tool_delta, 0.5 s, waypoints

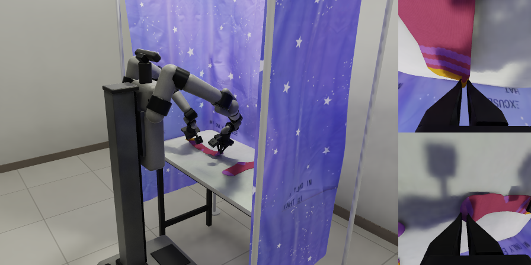R 122 785 1832, -19 96 21, -67 -28 69, 8. L -69 782 2036, -22 83 52, -81 13 -56, 8. Camera 823, 0 34 94, 100 0 0

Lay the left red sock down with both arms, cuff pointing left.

R503503509498502500522 L500504510498499498521
